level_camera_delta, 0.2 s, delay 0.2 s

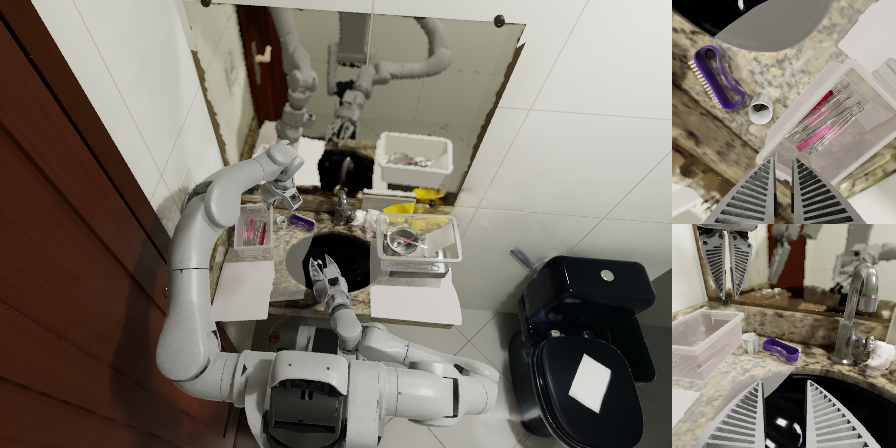R -26 1202 659, -27 37 89, 96 0 29, 41. L -203 1151 850, -27 94 21, -71 -4 -70, 17. Camera 1303, 2 83 56, 100 -2 0

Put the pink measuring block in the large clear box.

R500500500500500500499 L434560488499547512488
